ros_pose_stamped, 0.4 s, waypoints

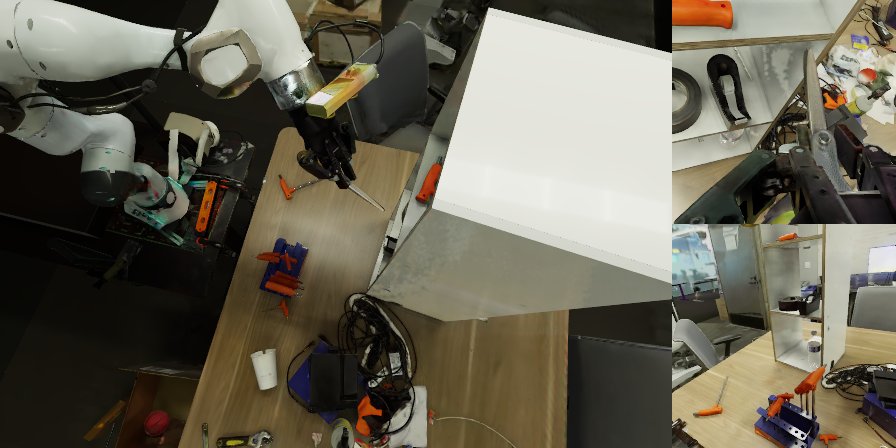R 623 21 668, 58 -42 -70, -35 -90 26, 20. Camera 681 -255 1271, -8 29 -95, 96 27 0
pose: {position: {x: 0.6227, y: 0.0208, z: 0.6679}, orientation: {x: 0.913, y: -0.120, z: 0.341, w: 0.187}}
gripper: {position: 0.0201}

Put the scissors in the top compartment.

pose: {position: {x: 0.6348, y: 0.0211, z: 0.6773}, orientation: {x: 0.913, y: -0.115, z: 0.342, w: 0.189}}
gripper: {position: 0.0004}
